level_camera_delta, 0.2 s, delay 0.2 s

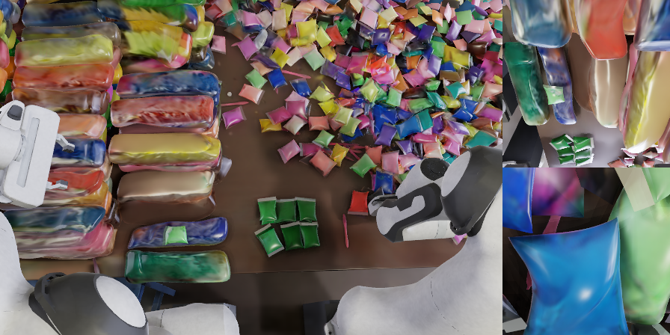R 420 1049 268, 6 99 -10, 100 -5 6, 65. L -404 710 285, 55 84 1, -1 -1 100, 69. Camera 1066, -1 93 37, 100 2 0

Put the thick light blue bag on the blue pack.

R500501500500500500479 L500500500500500500501
